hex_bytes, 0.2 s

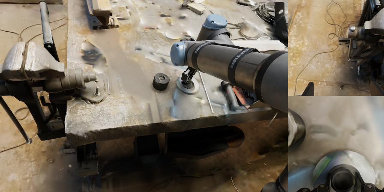R 304 685 612, 0 100 0, 66 0 75, 42. L -454 337 169, -16 88 45, 95 0 33, 88. Camera 712, 12 80 58, 99 -15 0

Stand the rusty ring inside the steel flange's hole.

800800800800800800103800800800800800800000
